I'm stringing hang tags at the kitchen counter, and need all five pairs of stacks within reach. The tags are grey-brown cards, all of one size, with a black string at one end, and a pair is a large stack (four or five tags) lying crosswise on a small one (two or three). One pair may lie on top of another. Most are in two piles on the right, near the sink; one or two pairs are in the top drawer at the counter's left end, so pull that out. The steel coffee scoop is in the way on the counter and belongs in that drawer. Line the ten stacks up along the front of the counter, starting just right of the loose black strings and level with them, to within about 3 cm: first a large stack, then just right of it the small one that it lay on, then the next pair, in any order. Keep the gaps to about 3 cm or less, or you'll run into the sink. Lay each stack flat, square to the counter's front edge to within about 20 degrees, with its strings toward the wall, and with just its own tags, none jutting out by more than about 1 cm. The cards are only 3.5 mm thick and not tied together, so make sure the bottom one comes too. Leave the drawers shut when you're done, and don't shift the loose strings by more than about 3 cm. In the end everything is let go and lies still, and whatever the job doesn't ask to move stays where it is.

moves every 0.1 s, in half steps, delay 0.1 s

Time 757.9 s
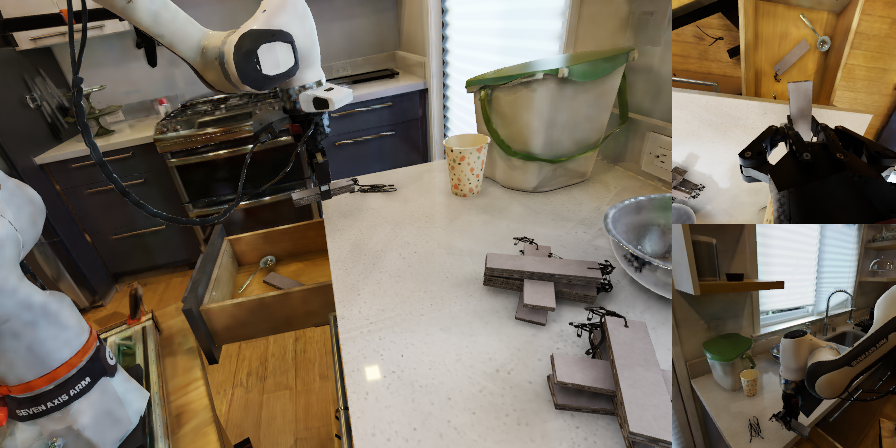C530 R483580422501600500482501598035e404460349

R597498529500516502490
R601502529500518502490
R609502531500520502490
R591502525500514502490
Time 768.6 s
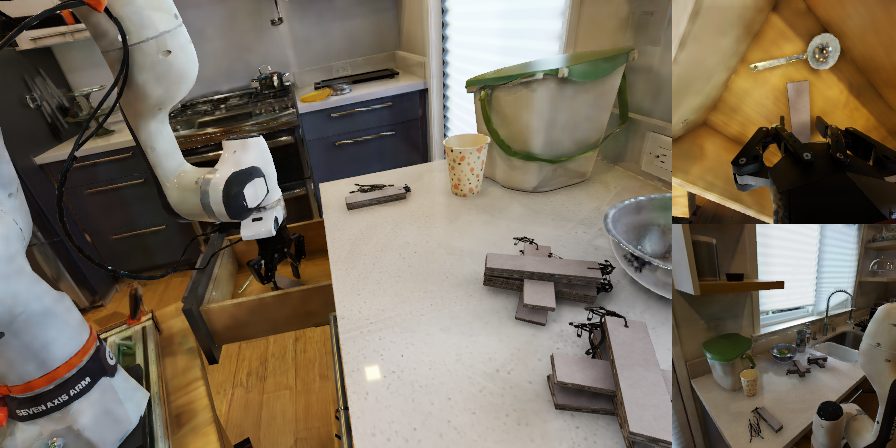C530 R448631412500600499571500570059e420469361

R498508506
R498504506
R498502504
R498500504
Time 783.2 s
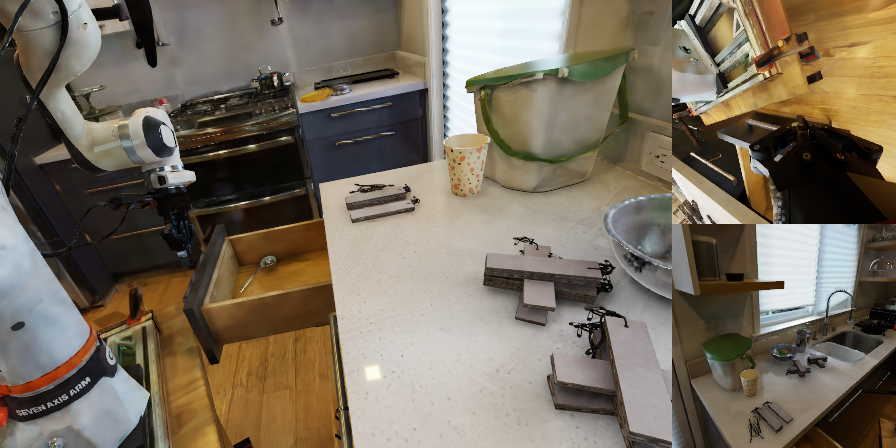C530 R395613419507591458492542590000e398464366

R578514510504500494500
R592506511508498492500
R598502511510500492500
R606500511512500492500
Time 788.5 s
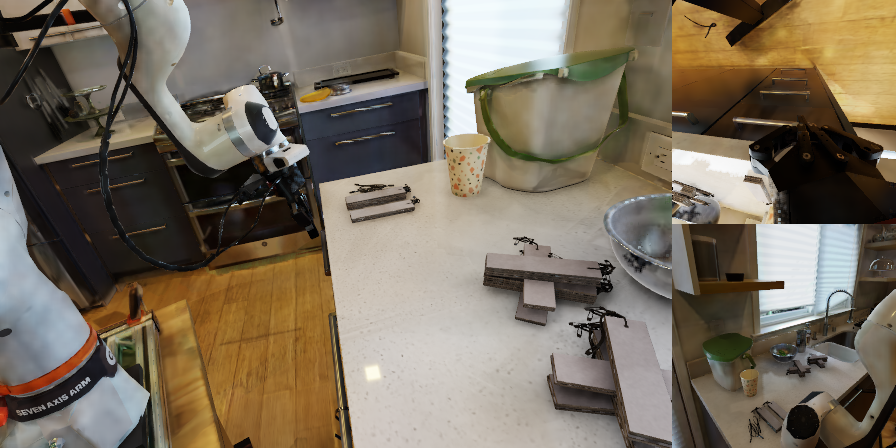C530 R468604431528595484496517598000e410466360

R478342445500506504514
R504364426504512512508
R537392409509516518515
R559412400511520524506
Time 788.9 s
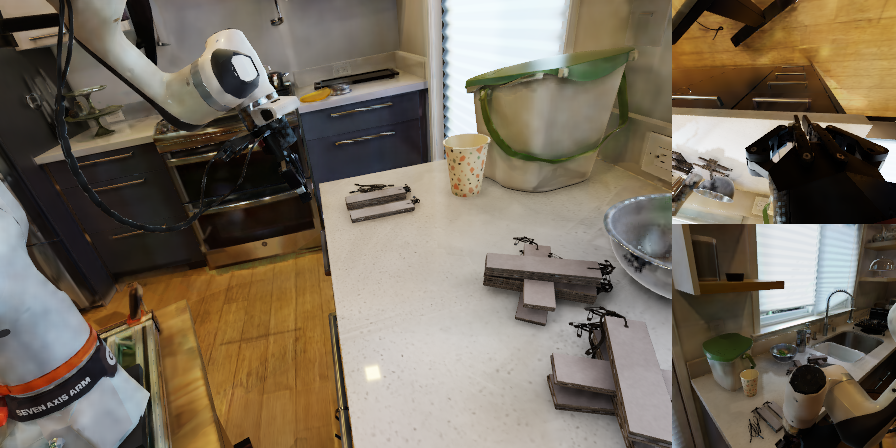C530 R471583427526596487498514599011e398460351

R555438406511520524516
R546452423509518522508
R534462439507516522506
R509478466503510518500
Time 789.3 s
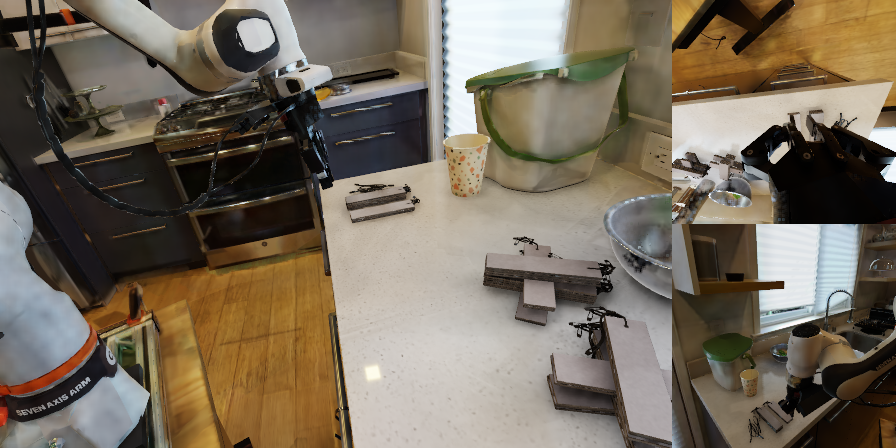C530 R486571412517598492508507599026e394458344

R509484466502510516507
R515488462502510516507
R525488453504512516505
R515494464502510514500
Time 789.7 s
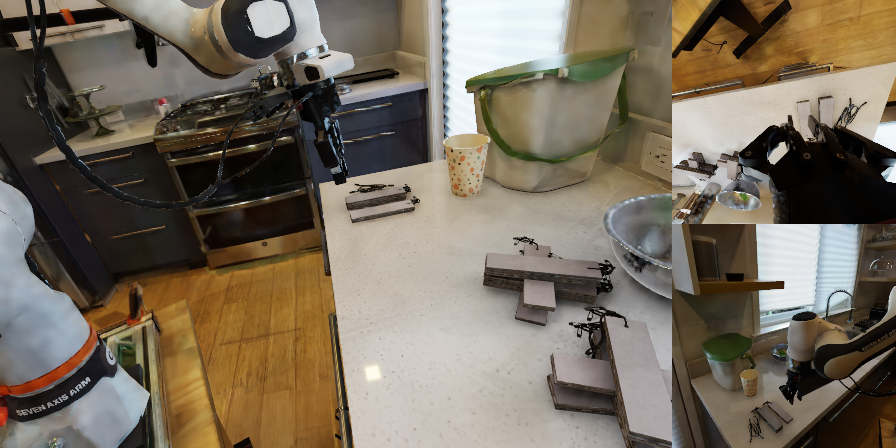C530 R492568406513599494511505599034e395458343

R521500461502512514500
R523506461500512514500
R531510455502512514500
R519512467500510514500
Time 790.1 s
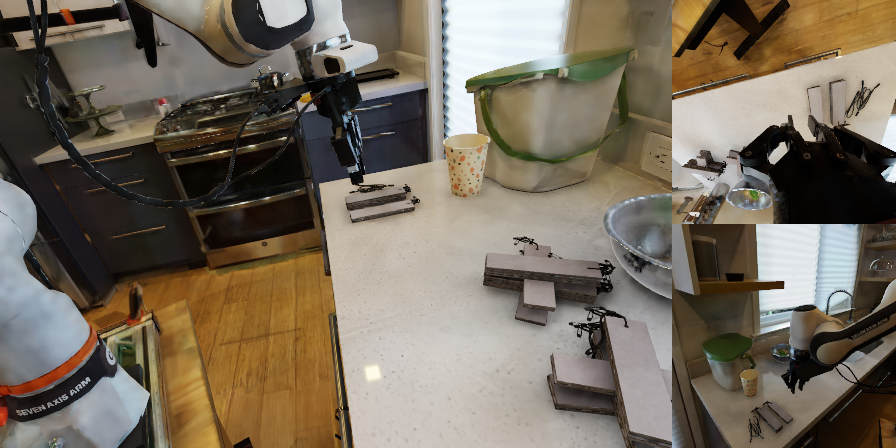C530 R501565397511599495517503598033e398458342

R521514465500510514508
R525514465502510512508
R533512459502512512506
R519512471502510512500
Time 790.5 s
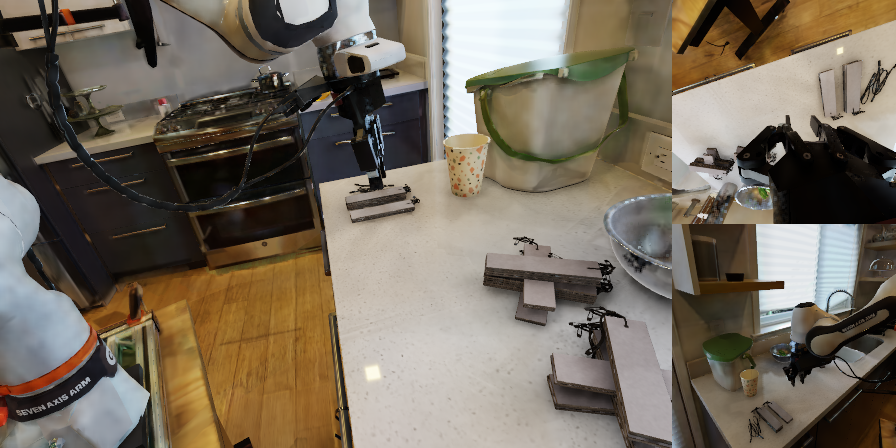C530 R509565388510599495522502598041e401459342

R523512469502510512500
R527512469502510512500
R535512463502512514500
R523512475502510512500
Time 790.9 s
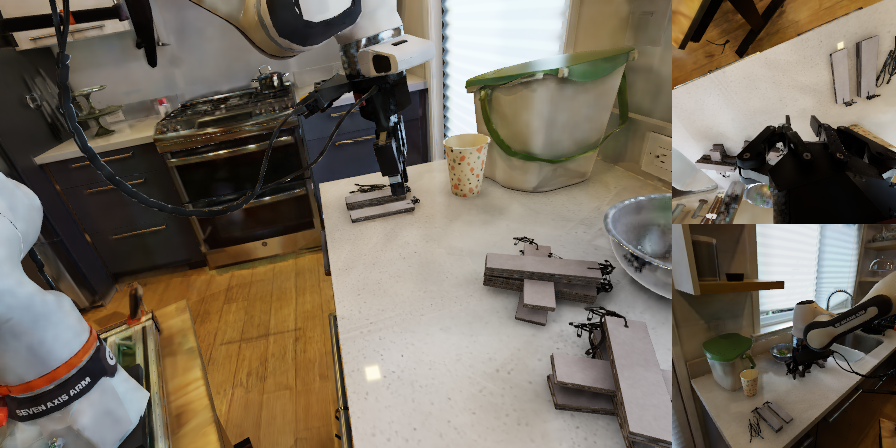C530 R517565380510599496526502596041e406460342

R527514473502510514508
R529514473504510512508
R537512465504512514506
R525512477504510512500
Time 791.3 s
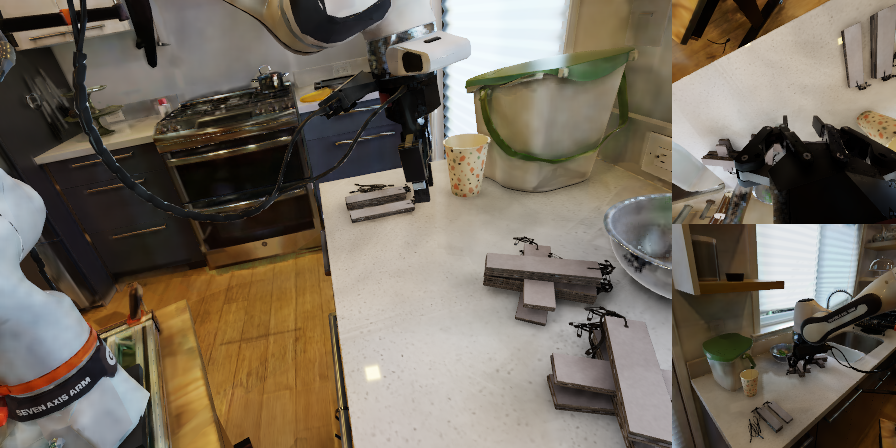C530 R524565373509600496530501595049e410461342

R529512475504510512500
R533514477504510512500
R539514471504512514500
R527514483504510514500
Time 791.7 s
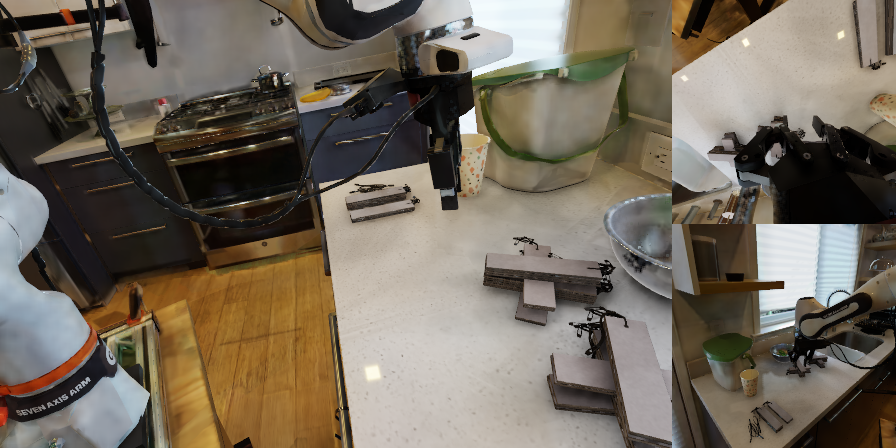C530 R533565363508600497536500593049e416463341

R531514479504510514508
R537514479504510512508
R545512473506512512506
R532514485506510512500
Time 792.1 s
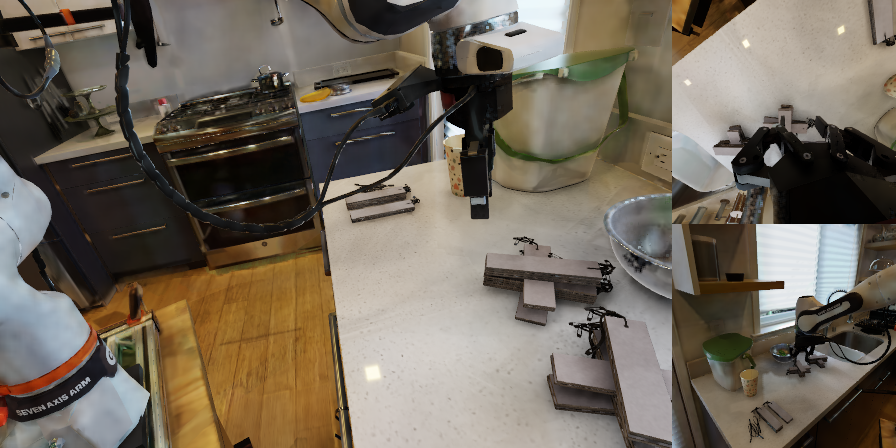C530 R541565355506600497540500591057e422466341

R533514483506510512500
R534514487504510512500
R534512489506510512500
R532514493506508512500
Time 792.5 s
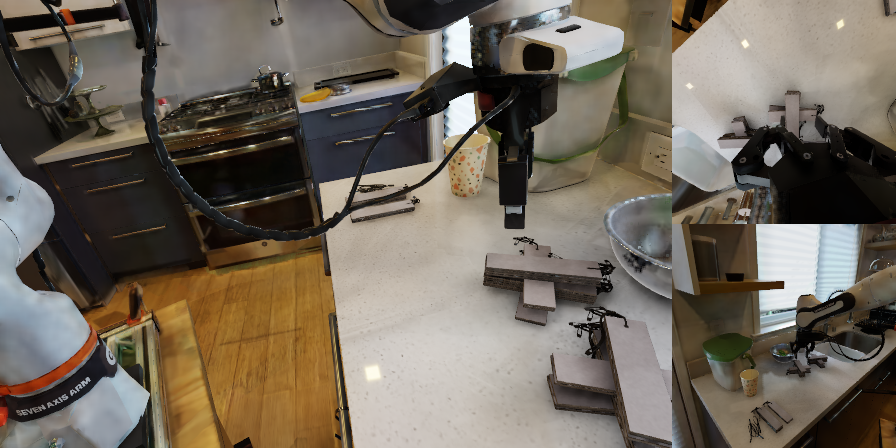C530 R548565348506600497544500590058e428469340

R520514501506506512500
R514514508506506512506
R508514514506504512506
R505512518506504510505
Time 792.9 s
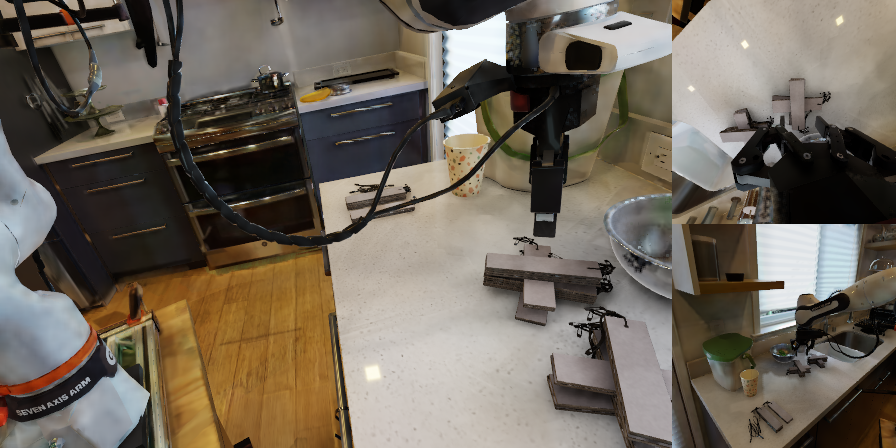C530 R554566343504600497547500588064e433472340

R503512520506504510500
R501512520506504510500
R499512520506504510500
R499512520506504510500
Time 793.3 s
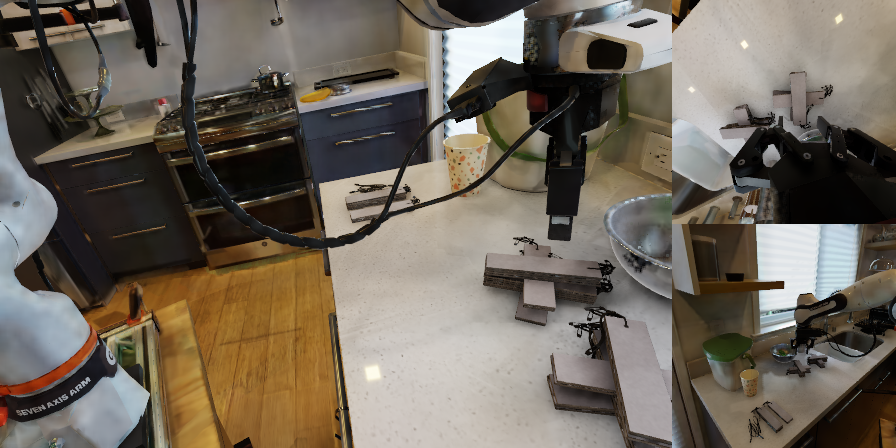C530 R556565340504600498549500587064e436474339

R497512522506502510500
R491512526506502510500
R487512530504502510500
R485512532504502510500
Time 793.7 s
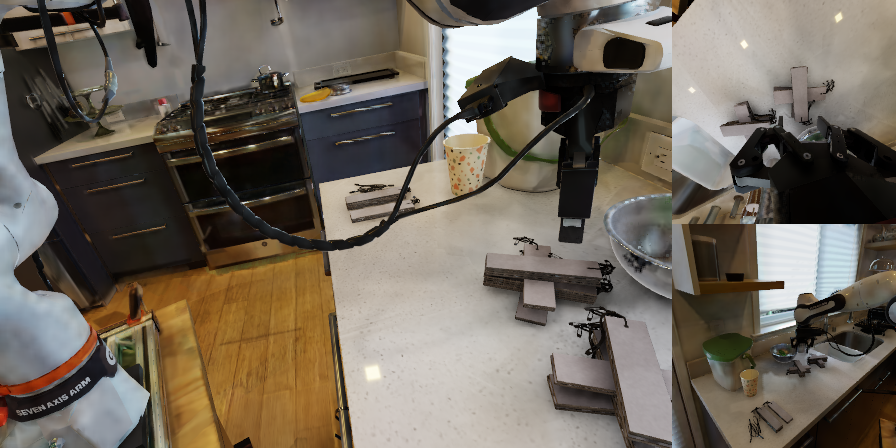C530 R558565339504600498549500587064e437475339

R483512535504502510500
R483512535504502510500
R485512530504502508500
R491508524504502506500
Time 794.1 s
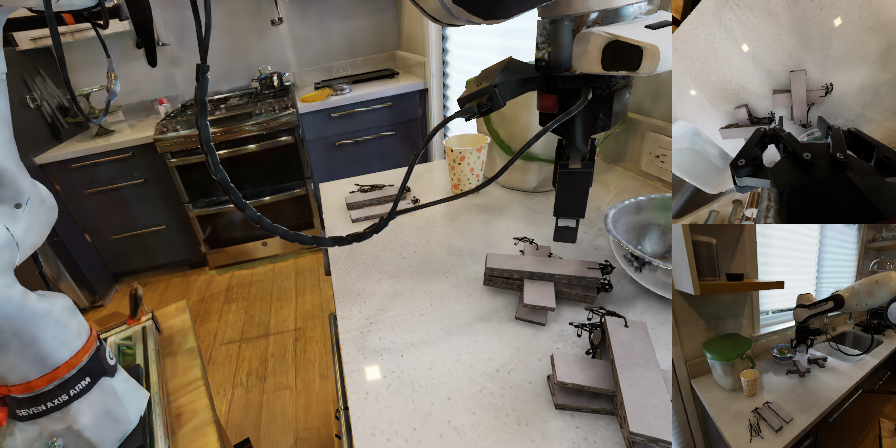C530 R557566341502600499549500587064e438475339

R494504512
R498500504
hold
hold
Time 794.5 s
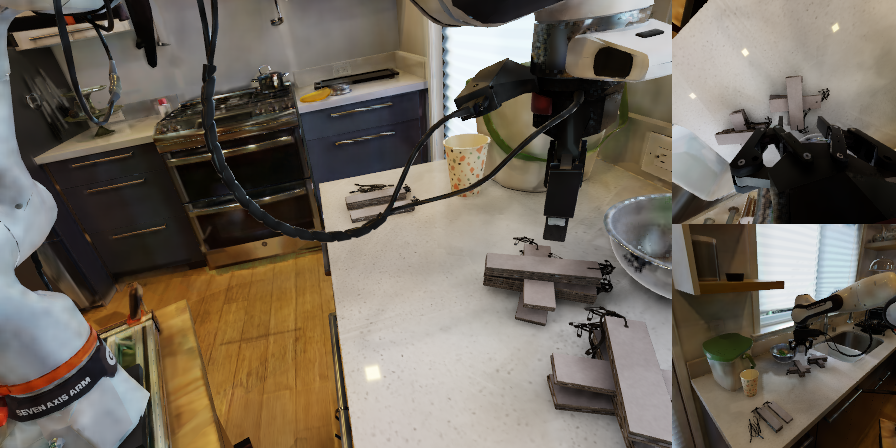C530 R556567343499600500549500587064e438476340

hold
hold
hold
R494522502
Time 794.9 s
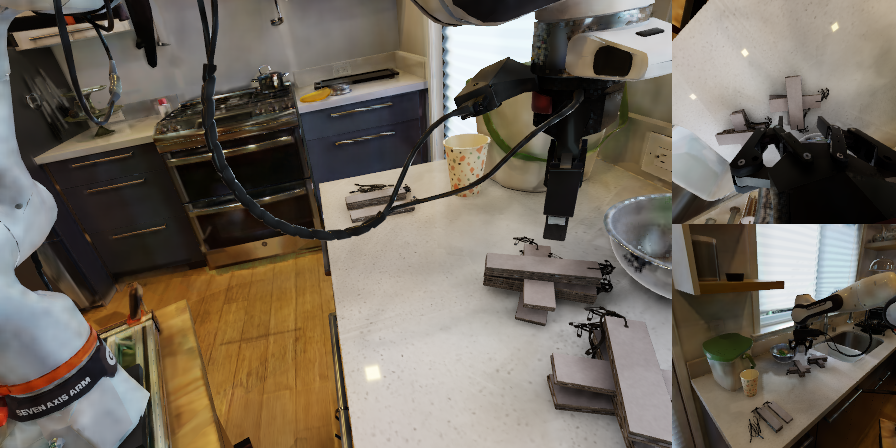C530 R556567343499600500550500587064e439476340

R490542506
R488564508
R490574510
R494570508
R496552508
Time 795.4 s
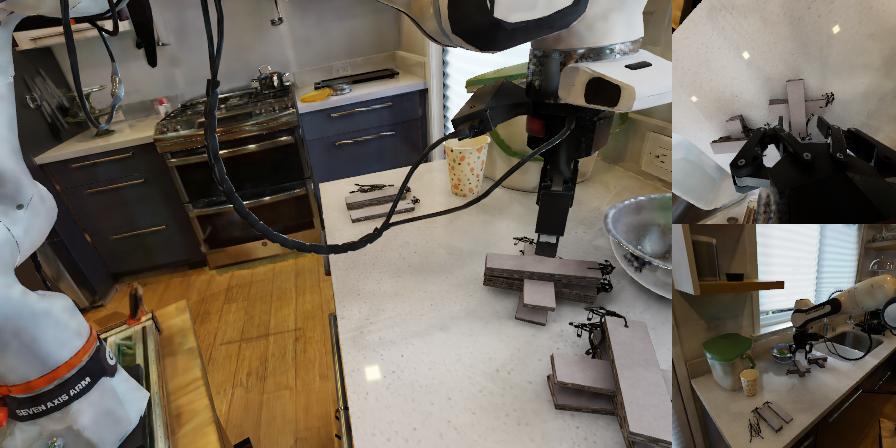C530 R554576344497600500550501587064e440477340

R498542506500500494500
R500532504500500494500
R500528504500500494500
R500528504500500494500
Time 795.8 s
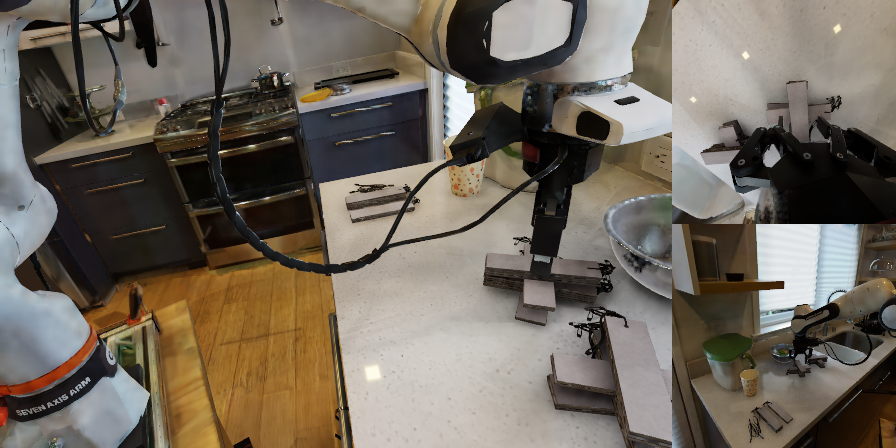C530 R554581344497600500550501586064e441478341

R500528504500500494500
R500522504500500494500
R502520504500500494500
R502520504500500494500
